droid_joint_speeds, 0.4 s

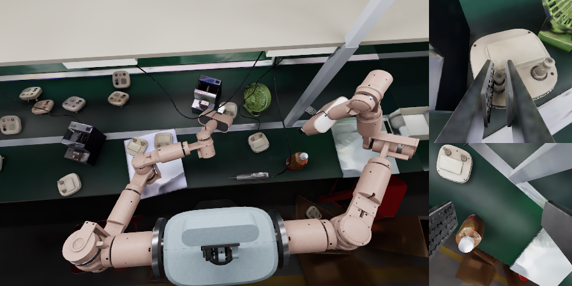R joints -10 50 64 -105 79 139 10, 417 -407 291, 26 1 -96, 60 -78 16, 82. L joints 21 106 -5 -63 -26 62 -61, 610 -75 80, 66 -33 -67, -45 -89 -1, 9. Camera 61 9 1125, 34 -2 -94, -7 -100 0

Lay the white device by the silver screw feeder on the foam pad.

[0.00, 0.00, 0.00, 0.00, 0.00, 0.00, 0.00, 0.00, 0.02, -0.35, -0.08, -0.56, -0.18, -0.03, 0.35, 1.00]
